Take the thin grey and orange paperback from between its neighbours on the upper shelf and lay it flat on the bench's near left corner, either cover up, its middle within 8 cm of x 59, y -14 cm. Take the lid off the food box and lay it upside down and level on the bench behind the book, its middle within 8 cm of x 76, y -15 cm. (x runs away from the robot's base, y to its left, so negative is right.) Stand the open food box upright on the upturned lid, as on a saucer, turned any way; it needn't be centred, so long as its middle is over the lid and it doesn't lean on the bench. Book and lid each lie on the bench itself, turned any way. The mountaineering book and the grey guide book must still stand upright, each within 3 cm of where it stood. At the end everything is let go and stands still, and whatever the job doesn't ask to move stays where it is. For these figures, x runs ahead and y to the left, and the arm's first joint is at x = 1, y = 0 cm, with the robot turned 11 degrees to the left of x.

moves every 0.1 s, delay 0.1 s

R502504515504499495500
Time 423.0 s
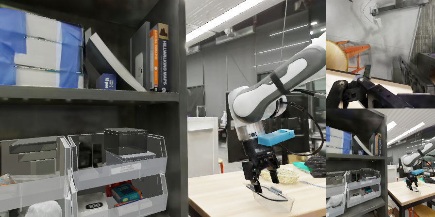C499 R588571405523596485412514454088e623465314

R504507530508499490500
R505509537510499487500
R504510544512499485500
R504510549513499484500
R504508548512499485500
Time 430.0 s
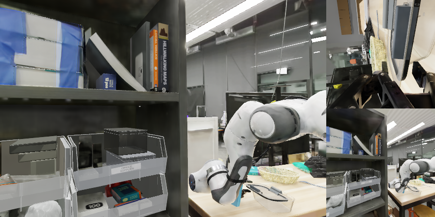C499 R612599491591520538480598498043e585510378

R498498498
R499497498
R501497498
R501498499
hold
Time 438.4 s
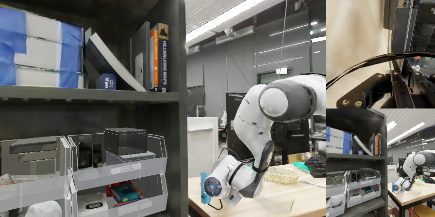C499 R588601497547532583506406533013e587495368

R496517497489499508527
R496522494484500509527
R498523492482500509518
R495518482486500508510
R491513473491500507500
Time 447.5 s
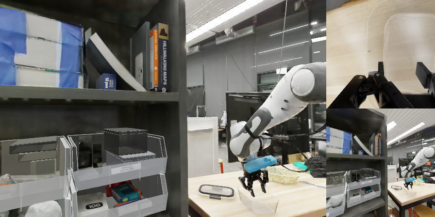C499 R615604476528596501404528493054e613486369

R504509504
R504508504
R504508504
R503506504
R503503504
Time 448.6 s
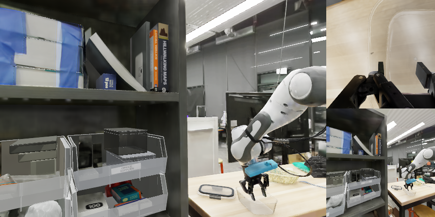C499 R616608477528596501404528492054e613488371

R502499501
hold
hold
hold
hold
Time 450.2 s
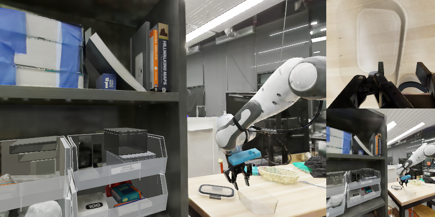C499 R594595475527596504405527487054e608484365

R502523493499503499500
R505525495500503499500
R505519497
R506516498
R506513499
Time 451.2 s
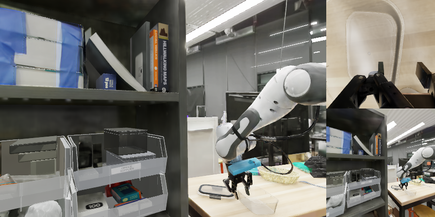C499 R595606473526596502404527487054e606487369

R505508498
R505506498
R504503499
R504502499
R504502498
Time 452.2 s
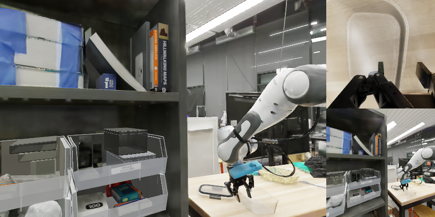C499 R597608473528596503405528490054e607488369

R499498499
R499498499
hold
hold
R500498499
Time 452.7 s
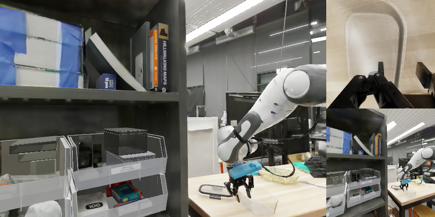C499 R596608473528596503404528490054e607488369

R501498499
hold
hold
hold
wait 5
R500500501499500500460
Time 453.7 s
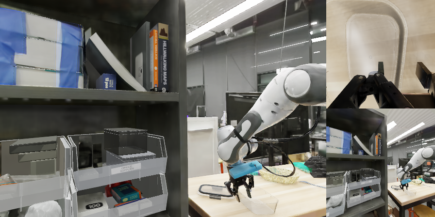C499 R596608473528596503404528490054e607487369

R500500501499500500460
R500500501499500500460
R500500501499500500460
R500500501499500500467
R499500501499500500477
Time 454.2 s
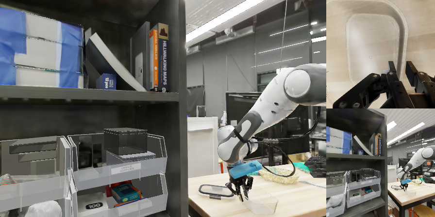C499 R596608473528596503404528490019e607487369

R499500501499500500486
R499500501500500500492
R499488501500500500492
R499477501500500500492
R499460501
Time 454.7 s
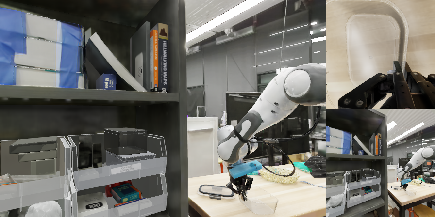C499 R597607473528596503405528490008e607487369

R499447500
R498457499
R497473498
R497490497
R497500497
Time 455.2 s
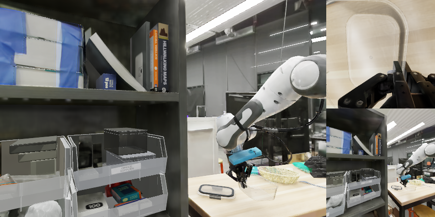C499 R597593473529596503405529490008e608483364

R498502498
R499502499
hold
hold
hold
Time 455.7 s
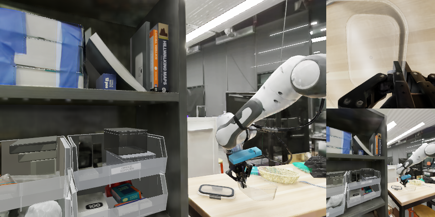C499 R596593473528596503405528490008e608483364

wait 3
R492500507500491500492
R485501514500483500492
R478501520501477500492
R474502524501474500492
R473502528502472499492
R474502530502472499492
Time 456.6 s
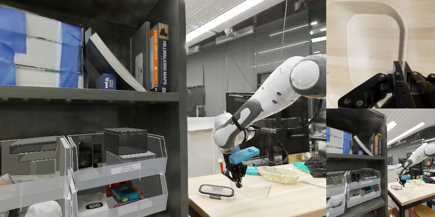C499 R590594475525597507409526468008e608484365

R475502532502472498492
R476501533502472498492
R476501533502471498492
R476501534502471499492
R476501534503471499492
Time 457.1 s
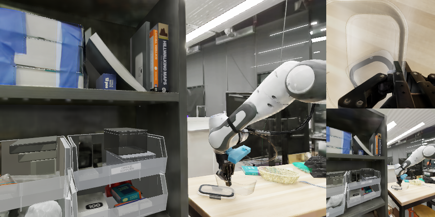C499 R580594483520597515426525438008e606487368

R476502534503472499492
R476502533503472499492
R476503533502473499492
R479505530502477499492
R483507527503481499492
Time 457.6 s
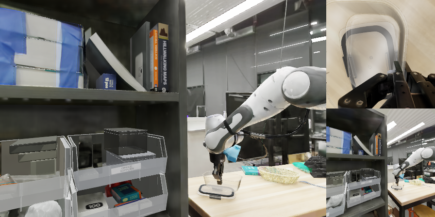C499 R572595490513597521452525416008e606490372

R489512522503487499492
R493515517503491500492
R496518514503495500492
R498518512503497500492
R498513511503498499492
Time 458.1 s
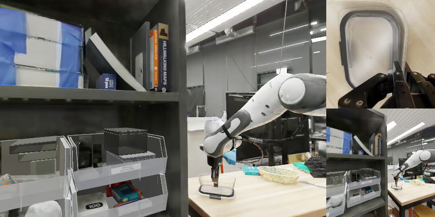C499 R569600493510597523463525411008e606494375

R498507510503498499492
R498503509
R498502508
R498502508502499500532
R498502508502499500532
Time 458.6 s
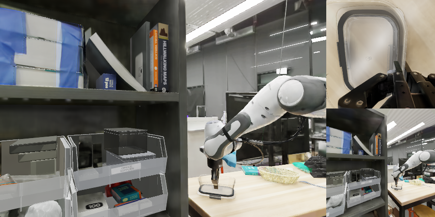C499 R569602494510597524464526410008e606495376

R498502508502499500531
R498502506501500500522
R497485499501501500514
R496467492500501500505
R496452486
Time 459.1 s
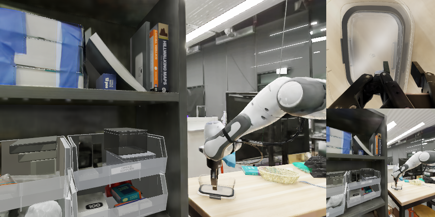C499 R568601496510596526466528410040e606496377

R497441479
R500454478
R502471479497501499500
R504489481497502500500
R504500482496502500500
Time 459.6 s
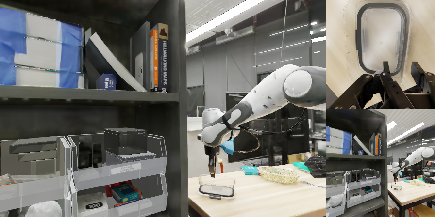C499 R566585495510595529466531411040e607490372

R504502483496501500500
R504501484496501501500
R503498486497501501500
R503496489
R502496493
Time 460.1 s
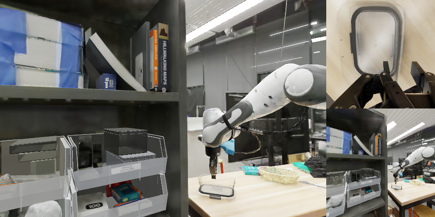C499 R567586492510596526464528411040e607489371

R501497497
hold
R501501502
R501502502
R500502503
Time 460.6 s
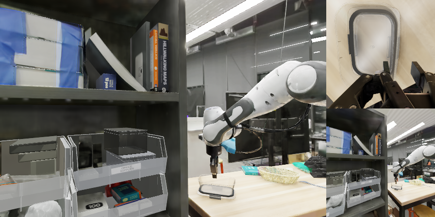C499 R567585490510596525465527410040e607488369

R500501503
R499501503
R499501503
R499501503
R498501503
R498501502
R496489488507505502540
R494477474514509505540
R494466458519513507540
R498458444521515506537
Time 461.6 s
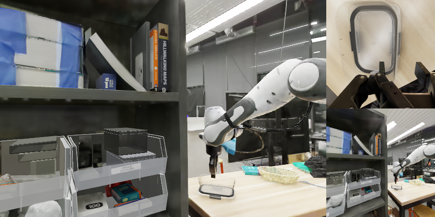C499 R565583490507595531460531414055e608485366

R501454436522516506528
R502454433522516507519
R503457432522516508511
R503458433522516508500
R502460434522515509500
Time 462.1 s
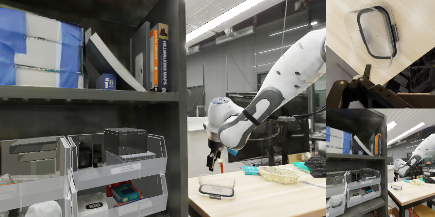C499 R562567473508583554442548434088e610471343

R500459436522515509500
R500459437522515510500
R499459438523515510500
R500458439523515509500
R502458440524516508500
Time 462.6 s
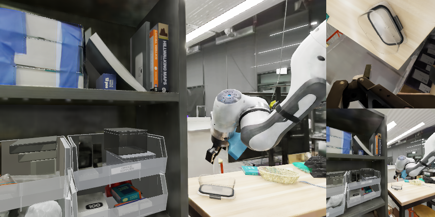C499 R560552454511568573426554461088e616466319

R503456441524516507500
R503456442524516507500
R503455443525515507500
R503455444525515507500
R501455446525513507500
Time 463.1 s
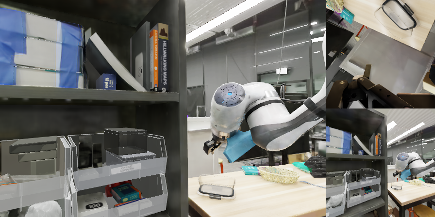C499 R557537434521549585415552491088e620467297

R499455447524511508500
R495456448522509509500
R492456449520507510500
R487456450518504510500
R483456451517501511500
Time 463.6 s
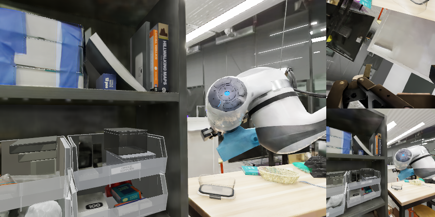C499 R553521416527528592410543513088e625473281

R479455452516498511500
R475453453514496511500
R470452455513493512500
R466451456511491512500
R461451457510488512500
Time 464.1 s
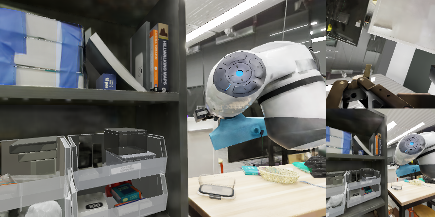C499 R543504399518517597405528513088e632479271

R457452457508485512500
R453453458507482512500
R451453459506480512500
R450453460506479513500
R450453461506479513500
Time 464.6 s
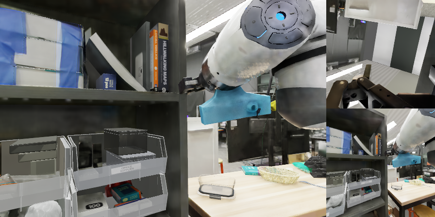C499 R527486382496509599401513495088e638482268

R449452461506479512500
R449451462507479511500
R463465474505485508500
R478479486504491505500
R487491496502495503500
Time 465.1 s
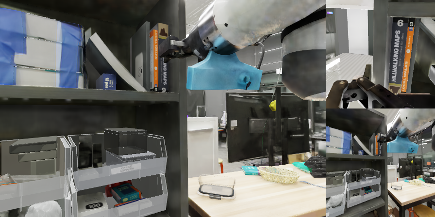C499 R511471369472502596404501472088e641483267

R491497499502497502500
R492498500502497501500
R492498500502498501500
R494499500
R495500500
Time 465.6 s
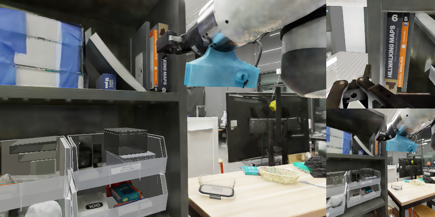C499 R510469368470501595405500470088e641483268

R497499500
R498499499
hold
hold
hold
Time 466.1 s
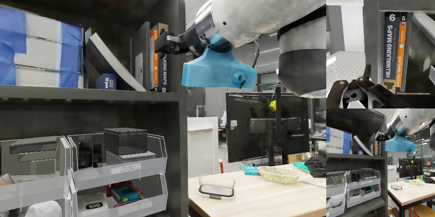C499 R509469368469500595405500469088e640482269

hold
hold
R491500512500500500460
R482499523500500500460
R480499527500500500460
R475499534500500500460
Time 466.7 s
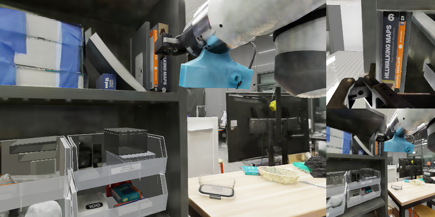C499 R507469370468500595405500468071e638481270

R472498536500500500466
R473498535500500500476
R475498533500500500485
R478498529500500500494
R481497525
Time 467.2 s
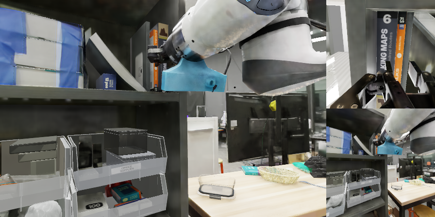C499 R499470383468501595405500468033e628476276

R485497519
R487497516
R489497513
R490498511
R491498510
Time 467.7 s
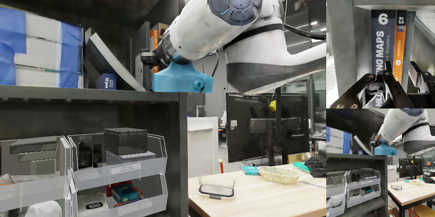C499 R495469390468501595405500468033e623473281

R492498511
R493499510
R496500511
R499502511
R500503510
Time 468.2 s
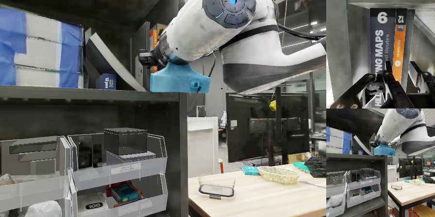C499 R494469391468501595405500468033e621472282

R500503510
R500503509
R500503509
R501503509
R501503509
R501503508
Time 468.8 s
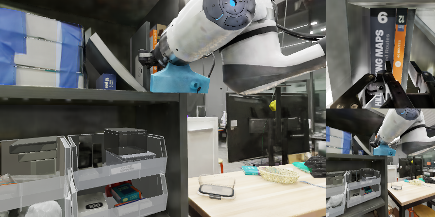C499 R493469392468500595405500468033e621472282

R501503506
R500503503
R500502501
R500502501
hold
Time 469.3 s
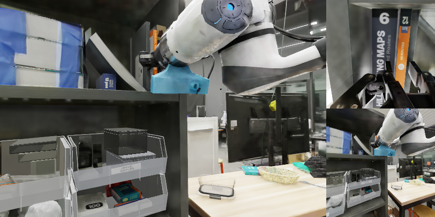C499 R494469394468500595405500468033e620472282

hold
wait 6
R499501499500500500467
R499501499500500500467
R499501499500500500470
R499501498500500500479
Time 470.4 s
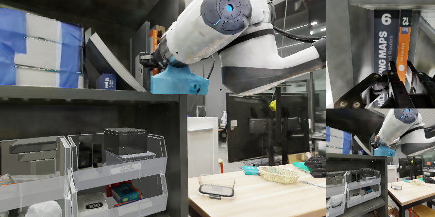C499 R494469394468500595405500468019e620472282

R501500499500500500483
R501500499500500500483
R501500499500500500483
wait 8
R505499494500498500490
R510497489500495500490
R517496476500494500490
R525496464501494500490
R525496465502497500490
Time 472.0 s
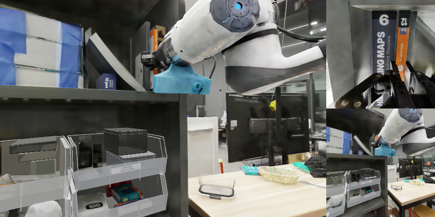C499 R494470392464501593407499464016e622473281

R529494460502498500490
R530494461
R530494463501499499490
R525494472
R523493477
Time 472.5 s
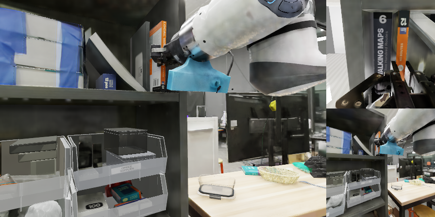C499 R500470379460501592408499460015e631477274

R521492480502500499490
R520492482
R519491483
R518491485501500499490
R517490486
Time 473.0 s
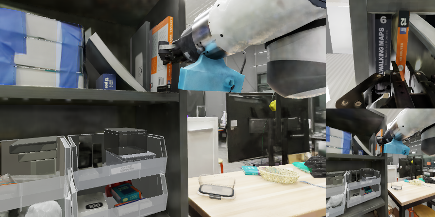C499 R504470373459501591409499459015e637480270

R517490487
R516489488
R516489488
R514489491
R513489493
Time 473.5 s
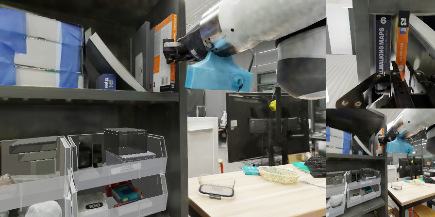C499 R506470370458501591409499458015e641482269

R512488495
R511488497
R510488497
R510488497
R509489496
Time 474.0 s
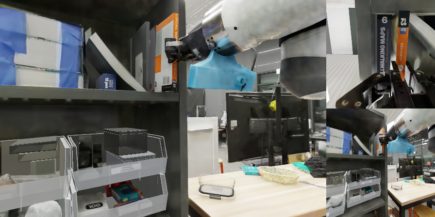C499 R507470369459501591409499459015e642483269

R506492497
R503496498
hold
R499502501
R499502501
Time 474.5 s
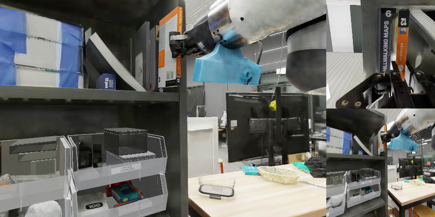C499 R509467368459500591409500459015e644484268

hold
hold
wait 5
R507500488
R516500476
R525500465500501500490
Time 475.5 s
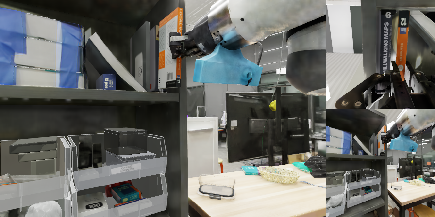C499 R509468367459501591409500459015e646485268

R524499469
R534502479500506499490
R543506490498510499490
R539507496498510499490
R539509505497511498490
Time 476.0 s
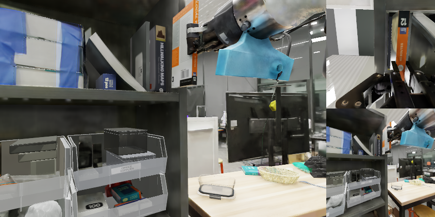C499 R519468359464503593407499464015e654489267

R540510513496513498490
R543511520495514497490
R532507515497510498490
R530509519496509497490
R531512523495510496490
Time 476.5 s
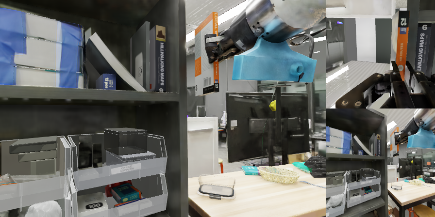C499 R533473365480511597402500480015e657492266

R534514528494511494490
R531517533494510493490
R527519536493509491490
R523522538493508491490
R515516528495505493490
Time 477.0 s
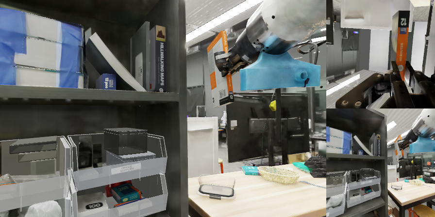C499 R543479375493520598401506491015e657492266

R512517529495504492490
R511519531494504491490
R513522537493504490490
R510517531494504491490
R509518533494503491490
